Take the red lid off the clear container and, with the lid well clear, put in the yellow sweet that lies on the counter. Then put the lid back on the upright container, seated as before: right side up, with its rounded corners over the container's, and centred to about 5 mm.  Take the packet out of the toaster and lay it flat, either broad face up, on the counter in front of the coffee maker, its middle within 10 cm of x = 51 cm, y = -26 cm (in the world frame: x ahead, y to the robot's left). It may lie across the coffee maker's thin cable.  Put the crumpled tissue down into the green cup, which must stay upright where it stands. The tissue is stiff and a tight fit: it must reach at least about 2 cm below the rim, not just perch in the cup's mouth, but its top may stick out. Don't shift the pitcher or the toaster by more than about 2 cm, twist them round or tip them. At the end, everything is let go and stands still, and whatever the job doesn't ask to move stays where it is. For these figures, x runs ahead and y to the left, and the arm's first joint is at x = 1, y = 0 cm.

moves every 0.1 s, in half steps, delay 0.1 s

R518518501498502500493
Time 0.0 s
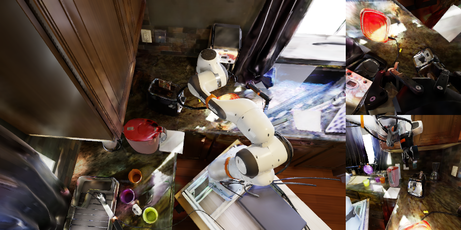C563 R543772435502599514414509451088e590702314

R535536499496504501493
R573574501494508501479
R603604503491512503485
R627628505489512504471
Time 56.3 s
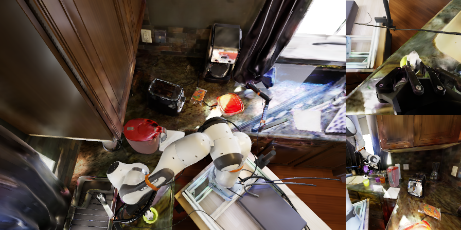C563 R474812268540578452424499435029e552705327

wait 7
R504516501
R504534501
R502552502
R500568502
R498572502
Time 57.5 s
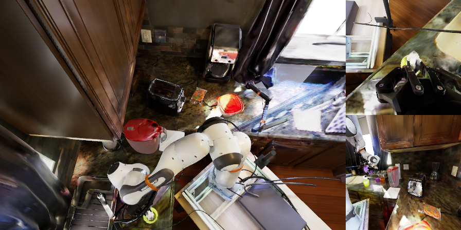C563 R475814268540578452424500435029e551705327

R496572501
R495562503
R495556503
R495542505
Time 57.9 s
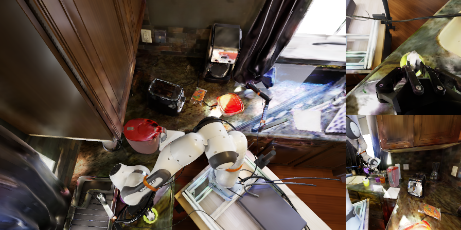C563 R475822268541577451423500436029e547707329

R495530505
R495522505503498505514
R495518505505498505514
R497516506504500503514
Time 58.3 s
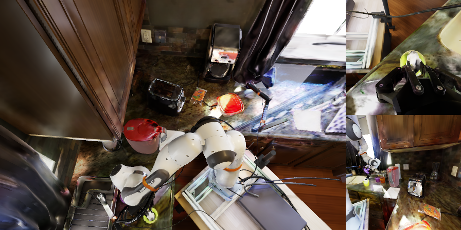C563 R475825268540577451423499436032e545708329

R497512504502500500508
R500506502
R498502502
hold
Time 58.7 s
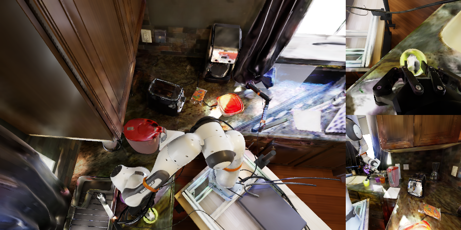C563 R475826268540578452424500435043e545708329

hold
hold
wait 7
R495482505
R492464513
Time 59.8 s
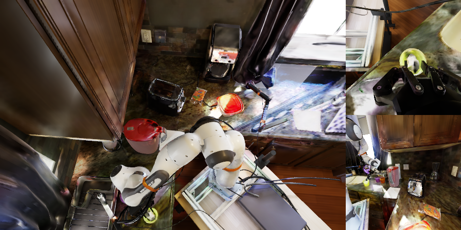C563 R474826268540578452424499435043e545708329

R482432528509500505516
R473404543516500513516
R472398550525500520534
R478400551533500523525
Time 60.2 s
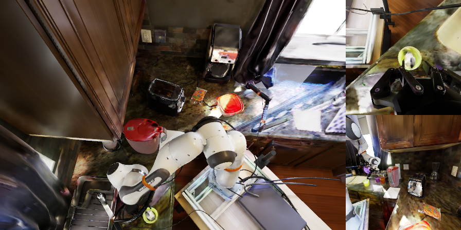C563 R469819271537581455424498435058e547707329

R491422543529500521529
R499444532524502516522
R509470520515502508512
R512488514510500501500
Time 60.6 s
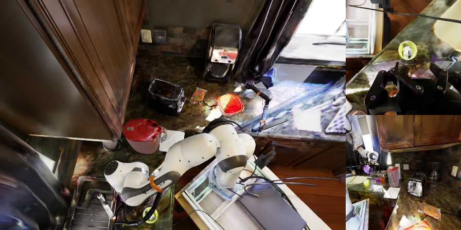C563 R465807276527590466424498435087e556704325

R517500511
R517504509
R516504504
R516504504
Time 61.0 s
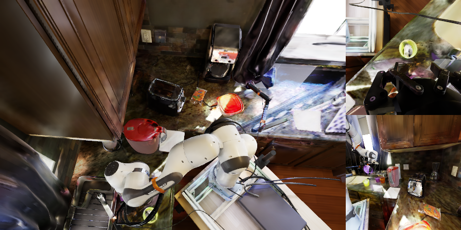C563 R465806277526591468424498435088e558703324

R514504504
R510502503
R508500503
R503498505
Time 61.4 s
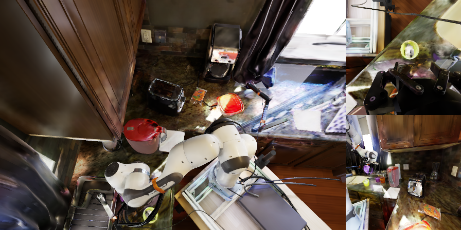C563 R466807277527591469424500435088e558703324

R501498504
R499498504
hold
hold
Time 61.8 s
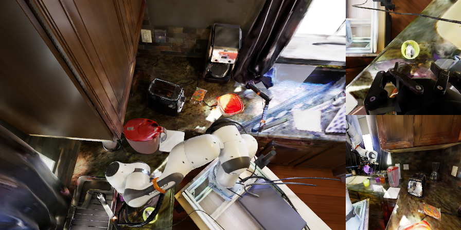C563 R467806278527591469424500435088e559703324

hold
hold
hold
hold
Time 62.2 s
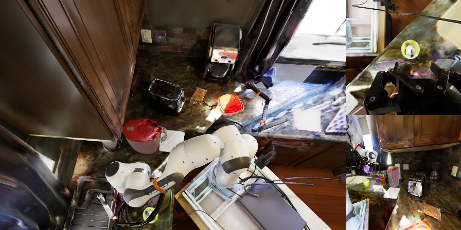C563 R467806278527591469424500435088e559703324

hold
hold
hold
hold
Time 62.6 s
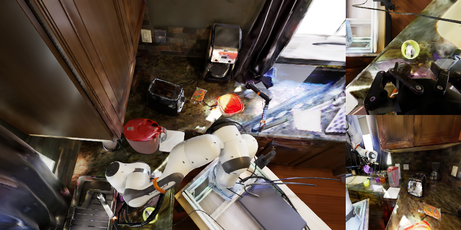C563 R467806278527591469424500435088e559703324

hold
hold
hold
hold
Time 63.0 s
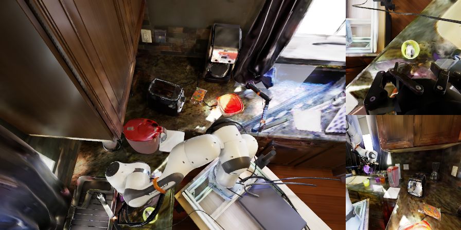C563 R467806278527591469424500435088e559703324

done
